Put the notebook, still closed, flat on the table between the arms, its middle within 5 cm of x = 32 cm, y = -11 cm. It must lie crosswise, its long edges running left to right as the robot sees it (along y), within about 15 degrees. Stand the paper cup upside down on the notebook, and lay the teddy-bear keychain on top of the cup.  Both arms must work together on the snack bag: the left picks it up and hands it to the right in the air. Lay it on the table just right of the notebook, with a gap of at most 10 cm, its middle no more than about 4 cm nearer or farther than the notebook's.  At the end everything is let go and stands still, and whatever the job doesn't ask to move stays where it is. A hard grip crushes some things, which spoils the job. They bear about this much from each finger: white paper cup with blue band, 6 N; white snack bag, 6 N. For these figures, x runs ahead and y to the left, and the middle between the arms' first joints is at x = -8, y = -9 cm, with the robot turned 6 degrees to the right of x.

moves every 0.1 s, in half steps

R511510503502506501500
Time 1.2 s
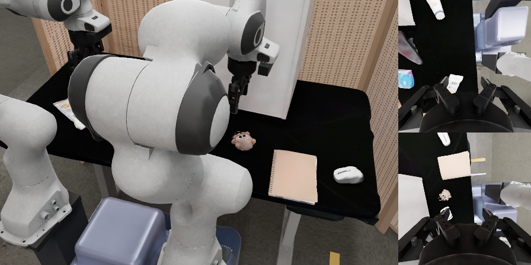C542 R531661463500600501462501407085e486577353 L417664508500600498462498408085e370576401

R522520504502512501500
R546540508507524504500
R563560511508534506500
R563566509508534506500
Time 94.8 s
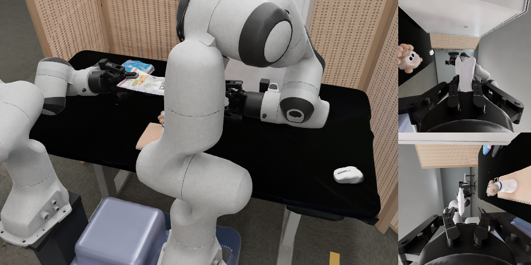C542 R511668481406507534505600495060e517573405 L457664498592477468478403507031e314618460

R514490513511508511500 L534514526498506501500e520514565
R516490512511508511500 L528514525e520512557
R516490512511506509500 L525516524498504501500
R516490512512506507500 L524518525
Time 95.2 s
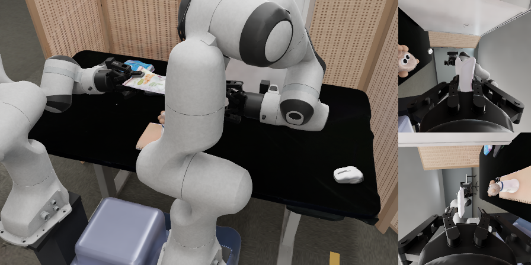C542 R511668481406504535503600495060e518573406 L461663499591476466478403509031e316618465

R516490512512506507500 L524518525500504500500
R516490512512506507500 L524518525
R513494511510504506500 L519518524
R510498507507502502500 L513520523
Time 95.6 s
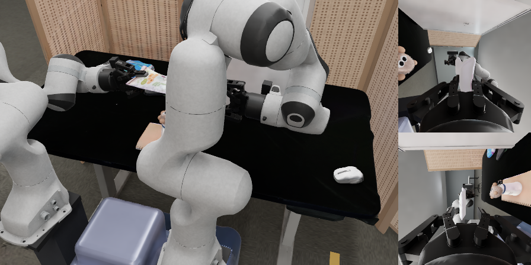C542 R512666481407500538500600499060e519573406 L463663499590476464478403509031e317619468

R506500507 L508520523
R502500506 L505520524
R499500504 L503520524
R497498503 L502520522
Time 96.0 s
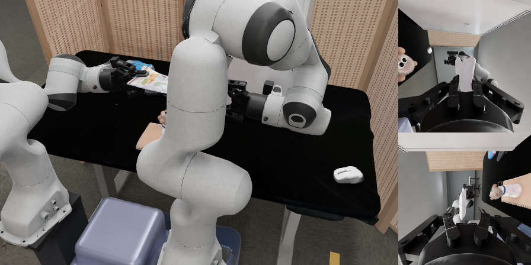C542 R513666482407499538500600500060e519574408 L464664500590476464478403509031e318620470

R496500501 L503518520
L503514512
L504508505
hold
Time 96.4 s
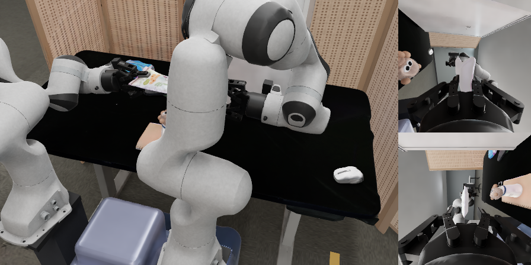C542 R513666482407500537500600501060e519574408 L464666502590476465478403509031e319621472

hold
L497500497
L495500497
L495500497
L495500497
L495500497
L495500497
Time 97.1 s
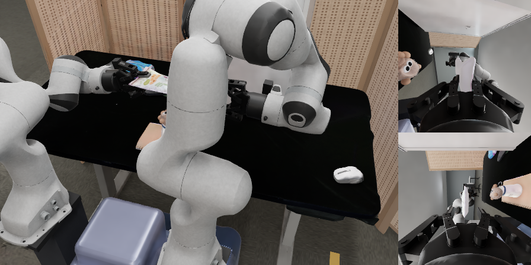C542 R513666482407500537500600501060e519574408 L465666502590476464478403509031e319621472

L496498499
L498498499
hold
L499498496
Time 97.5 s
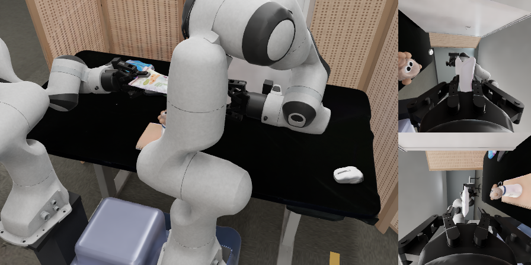C542 R513666482407499537500600501060e519574408 L464666502590476465478403509031e318621472

L499498496
L501498496
R490498503 L501498496
R483496507 L499498496
R465492516
R449488525501500502500
R434484533
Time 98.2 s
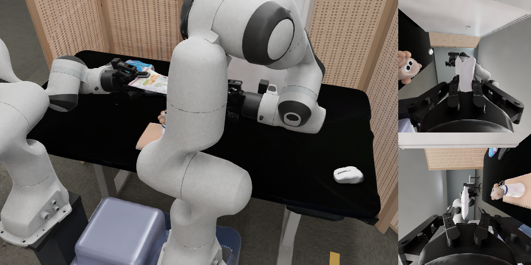C542 R509667484407499537499600500060e518574408 L464666502590476465478403509031e318621472

R425484536
R424486534
R431486528
R446486521
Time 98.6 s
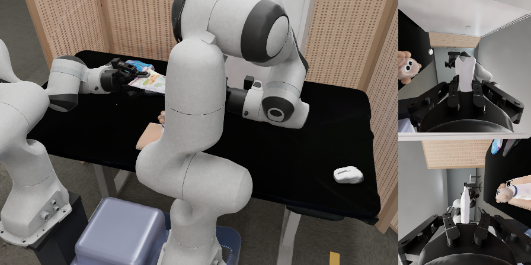C542 R499666488407498536498600501060e516573408 L464666502590476465478403509031e318621472

R457486516
R467488516
R471488514
R473488514
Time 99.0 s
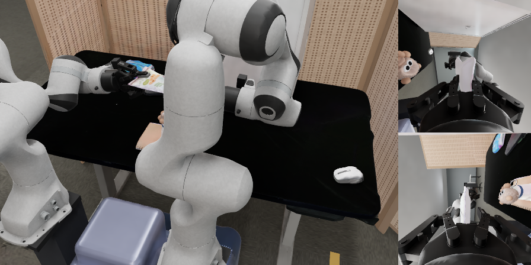C542 R494666490407498536498600501060e514572407 L464666502590476464478403509031e318621472

R474488511
R478488510
R480488510
R478488510
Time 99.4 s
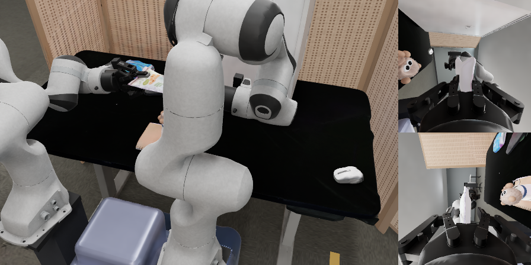C542 R491666491407498536498600501060e513572407 L464666502590476464478403509031e318621472

R480490510
R484490509499502498465
R488490508499502498465
R491488507500504500468
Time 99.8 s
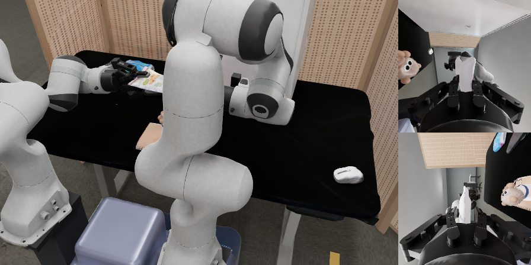C542 R490666491407499536499600500043e513572407 L464666502590476464478403509031e318621471

R493488506500504500477
R493488506500504500486
R493488506500502500494
R493490504
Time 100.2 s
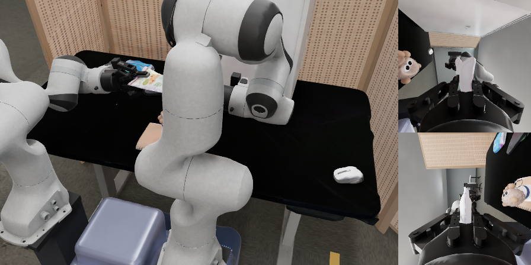C542 R489666492407499537499600500025e512572406 L464666502590476464478403509031e318621471

R494492502
R498496501
hold
R504500499
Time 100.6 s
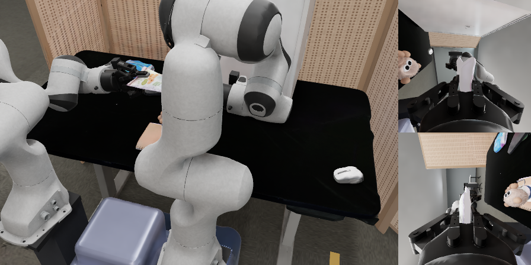C542 R488665492407499537499600500025e512571405 L464666502590476464478403509031e318621471

R506500498
R504500501
hold
hold
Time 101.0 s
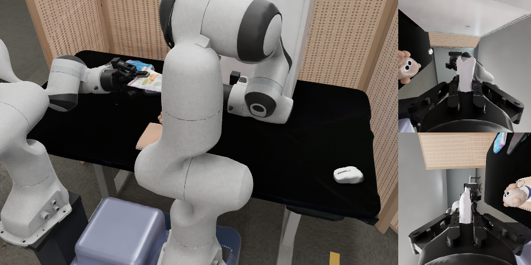C542 R489665492407499537499600500025e512571405 L464665502590476464478403509031e318621471

hold
hold
L502502499501500502540
L502502499501500502540
L502502499500500500540
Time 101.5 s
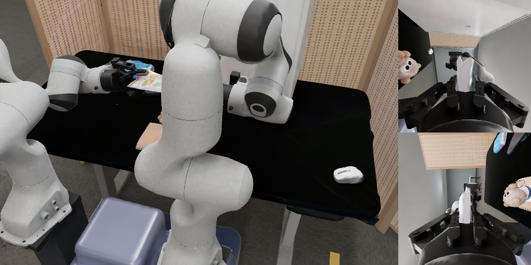C542 R489665492407499537499600500025e512571405 L464666502590476464478403509048e318621471

L502502499500500500540
L502502499500500500533
L502502499500500500523
L502502499500500500514
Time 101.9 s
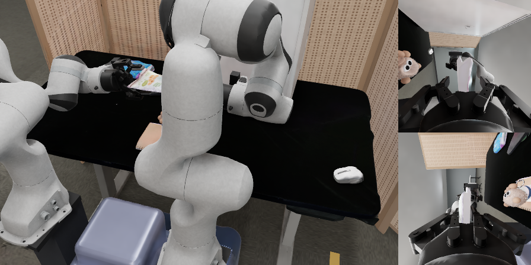C542 R489665492407499537499600500025e512571405 L464666502590476464478403509083e318621471

hold
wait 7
L490504507
L480504510
L454508521
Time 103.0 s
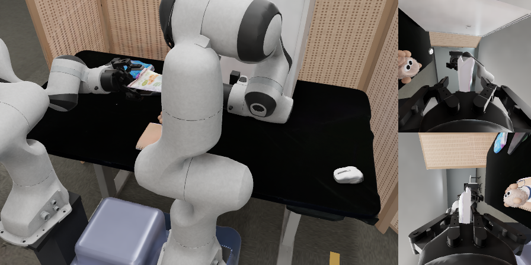C542 R489664492407499537499600501025e512571405 L464666502590477464478403509085e318620472

L430508530
R513504496 L408508536
R527504494 L397506539
R554506487499498498500 L395502540
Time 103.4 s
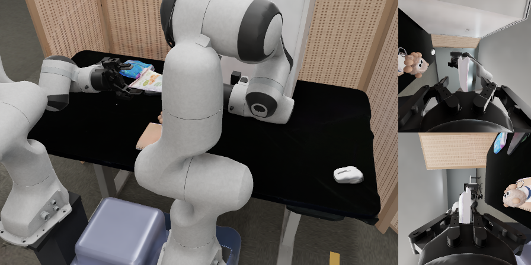C542 R490665492407498537498600500025e512572406 L453668507591477465478403508085e316619466

R580508482499498496500 L398496537
R580508482 L417494530
R590508481499498496500 L418486527
R590508479 L418482525
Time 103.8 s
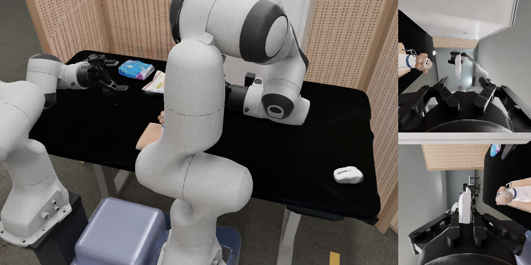C542 R502665490407500537500600500025e516573407 L441667512591477465478403508085e315617460

R595510477499496496500 L413478529
R572508484 L429482522
R574510483499496496500 L427480522
R578510482499494496500 L425478521
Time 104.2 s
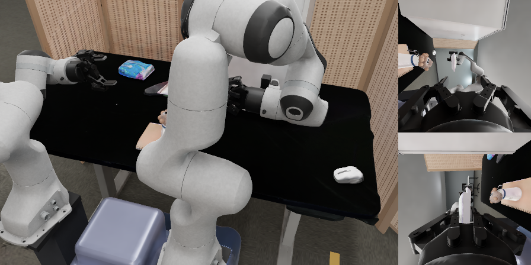C542 R513666488407502536502600499025e520575410 L431665516591477465478403508085e314615456

R588510480499494496500 L416474526
R572508484 L431480519
R576510483 L442484516
R580512482499496496500 L453486511
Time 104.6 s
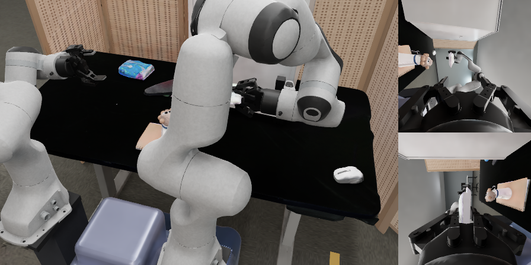C542 R524667486407503535503600498025e524577414 L422662519591477465478403508085e314614453

R590514479499494496500 L458486507
R574510481 L466488505
R576518483 L473492501
R578528482501496498500 L479494498
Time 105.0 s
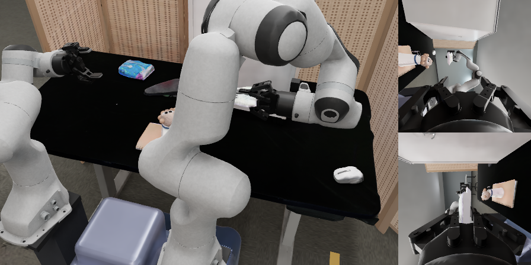C542 R535669483406505535504600496025e529581417 L420661521591477465478403508085e314614453

R586534480503494495500 L484496496
R584552481502494491500 L484496494
R578568482503496489500 L486498496
R566574484503496487500 L489498499
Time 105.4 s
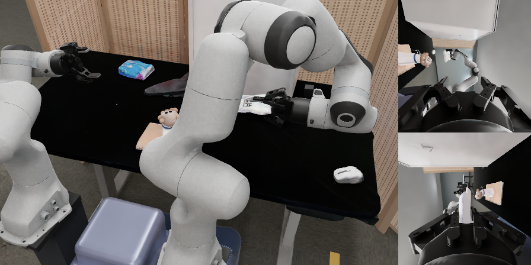C542 R546676481406509534508600494025e535586422 L418661520590476464478403509085e313614452

R547586489502496485500 L494500500
R533596493499496482500
R524602495498496480500
R512606499500496477500
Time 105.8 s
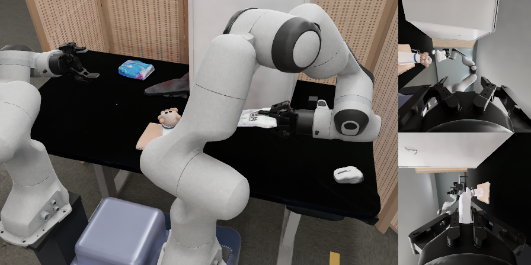C542 R551687480407515533513599492025e539591426 L417661520590476464478403509085e313614451

R502606501500496477500
R495604504499494475500
R492576502501494481500
R492566502501496483500
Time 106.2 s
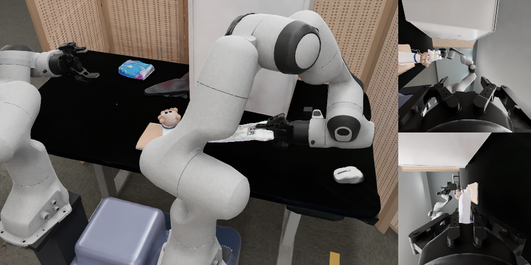C542 R551703480408525532522597489025e541595430 L417661520590476464478403509085e313614451

R496560501503496487500
R498558501503498487500
R498554499503498489500
R498538501506498490500
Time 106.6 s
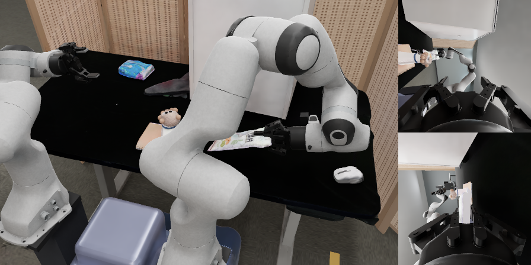C542 R550710480409529530526596487025e541598433 L417661520590476464478403509085e313614451

R499532502506498492500
R501528504507498494500
R502528506507500494500
R504528505507500494500
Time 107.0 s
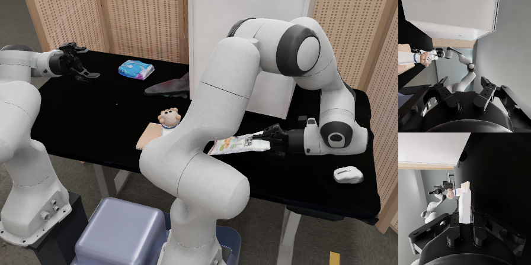C542 R550713480409530530527595487025e542599434 L418661520590476464478403509085e313614452

R504528505507500494500
R504526507507500494500
R505524509507500496500
R505518509507502496500
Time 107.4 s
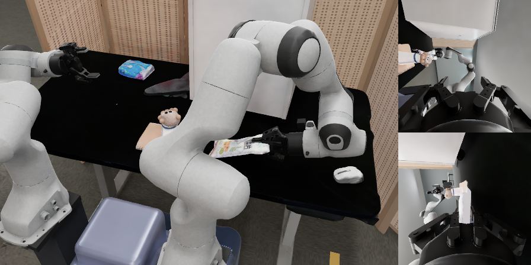C542 R549716479409530529527595487025e543601435 L418661520590476464478403509085e313614452

R505514509507502496500
R507510509507502496500
R507506510507502496500
R507506510509502495500
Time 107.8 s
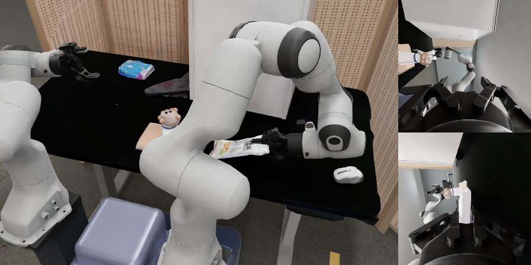C542 R549717479409530529527595487025e543602435 L418661520590476464478403509085e313614452

R507504510509502495500
R506504507507502496500
R505502503
hold
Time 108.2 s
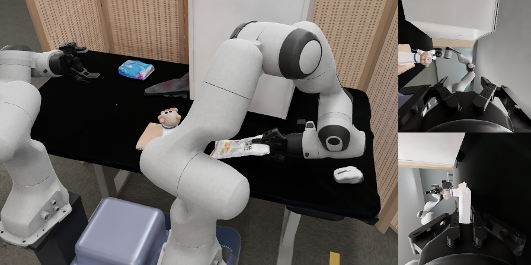C542 R550718480410531530529595490025e544602435 L418661520590476464478403509085e313614452

hold
hold
R498496501
R496496501
R498496501
R498498501
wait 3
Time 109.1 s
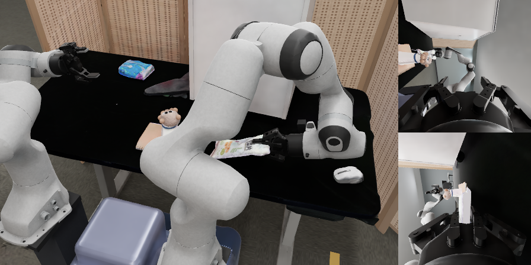C542 R550718481410531531529595490025e544602435 L418661520590476464478403509085e313614452

R498496501498500501512
R498496501498500501512
R498498501498500501509
hold
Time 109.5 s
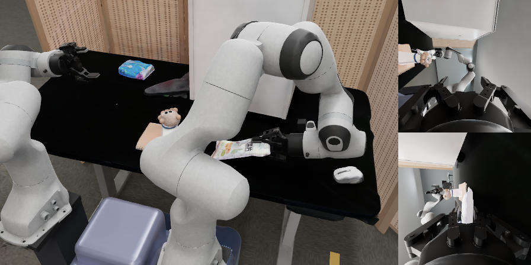C542 R550718481410531531529595491037e544601434 L418661520590476464478403509085e313614452

hold
hold
hold
hold
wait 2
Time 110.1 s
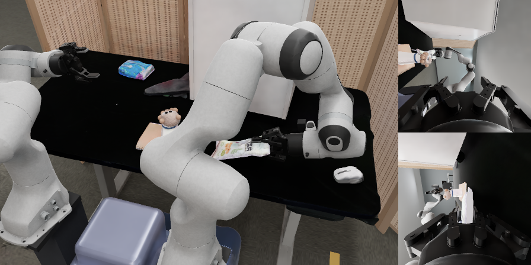C542 R550718481410531531529595490036e544601435 L418661520590476464478403509085e313614452

hold
R501508498498500494500
R503516497496500487500
R505532495492500473516
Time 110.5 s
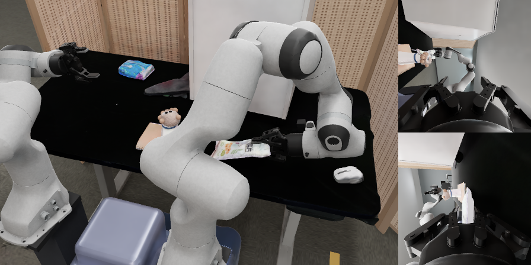C542 R550719481410532530531595489036e543601435 L418661520590476464478403509085e313614452

R507544494487500462516
R504542493485500452525
R503534489482498449517
R503520487481498447522
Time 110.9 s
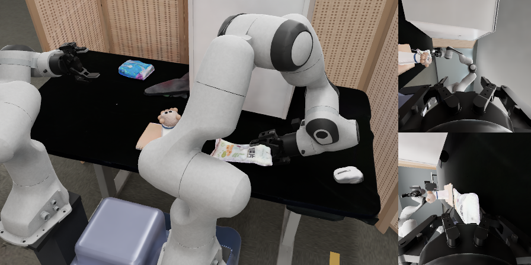C542 R552727482421555527552584482064e536596435 L418661520590476464478403509085e313614452

R502508485481498447514
R511500480485498452520
R524500475486498456513
R543498467489500470505
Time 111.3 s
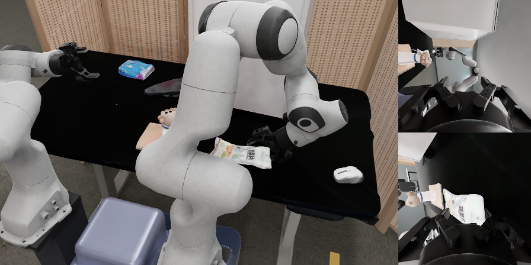C542 R552728482435572522568569477085e528589432 L418661520590476464478403509085e313614452

R556496463493500481500
R564472461495500489500
R569448464496498493500
R563408472
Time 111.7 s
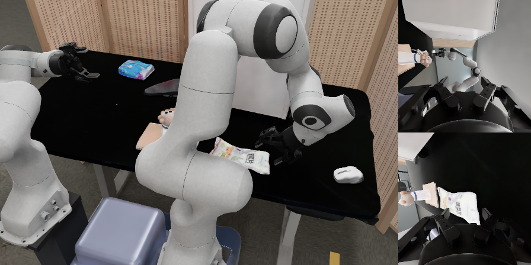C542 R560725477441579520574562474085e526586428 L418661520590476464478403509085e313614452

R557372480
R543374484
R534390486
R519430486
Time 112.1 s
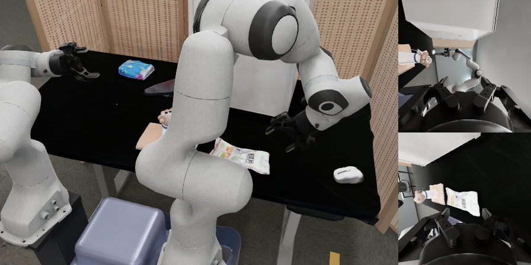C542 R567709476442579521575561474085e524580420 L418661520590476464478403509085e313614452

R511466487
R504490486
R503502487
R504504486
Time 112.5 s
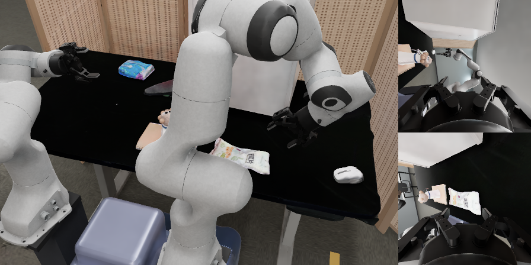C542 R567705476442579521575562475085e524578417 L418661520590476464478403509085e313614452

R504504486
R505504488
R508504492
R507504496
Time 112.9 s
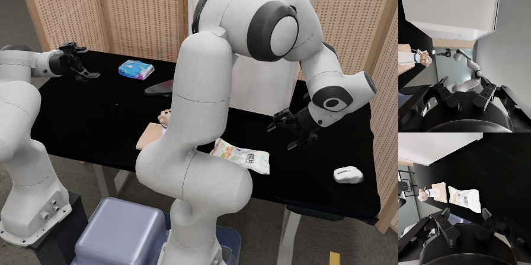C542 R567706474441578520574562474085e524578417 L418661520590476464478403509085e313614452

R506504500
R505502503
R504500505
R503500503
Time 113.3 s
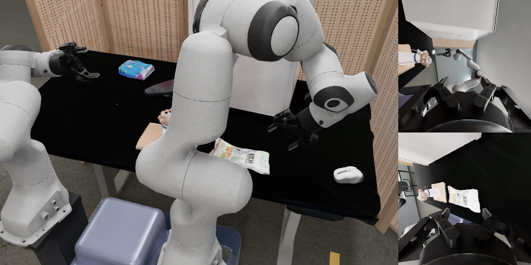C542 R568706474441579519574562474085e524579418 L418661520590476464478403509085e313614452

hold
hold
hold
hold
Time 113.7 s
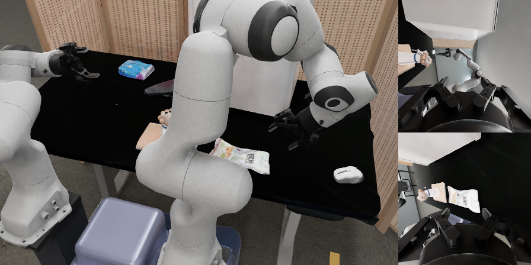C542 R568706475441579519574562474085e524579418 L418661520590476464478403509085e313614452

hold
hold
hold
hold
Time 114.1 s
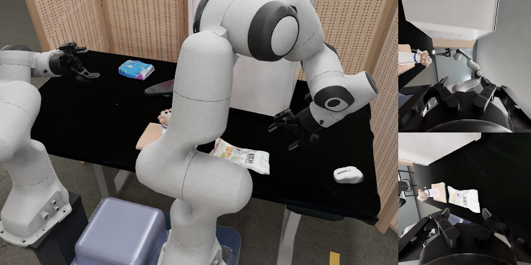C542 R568706475441579519574562474085e524579418 L418661520590476464478403509085e313614452

hold
hold
hold
hold
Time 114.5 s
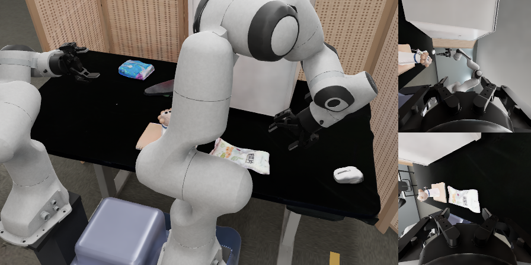C542 R568706475441579519574562474085e524579418 L418661520590476464478403509085e313614452

done
